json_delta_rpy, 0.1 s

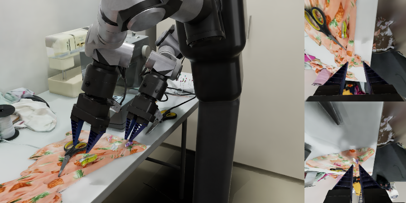R 225 174 36, 27 49 -83, -88 48 -1, 19. L 281 393 121, 21 22 -95, -93 34 -13, 49. Camera -129 1082 586, 26 -88 -39, -96 -28 0

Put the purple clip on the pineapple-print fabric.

{"right": {"position": {"x": 0.0, "y": 0.3, "z": 9.3}, "rotation": {"roll": 0.2, "pitch": 0.0, "yaw": 0.1}, "grip": 0.22}, "left": {"grip": 0.49}}
